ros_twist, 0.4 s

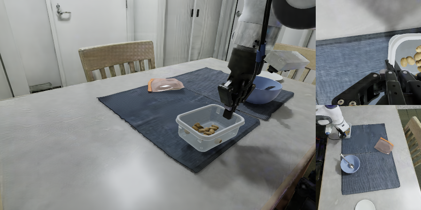R 398 79 66, 1 11 -99, 7 99 11, 5. Camera 186 514 314, 67 -59 -46, -64 -77 5

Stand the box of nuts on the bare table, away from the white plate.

twist: {linear: {x: 0.002, y: 0.002, z: 0.006}, angular: {x: -0.01, y: 0.01, z: 0.02}}
gripper: {position: 0.000}
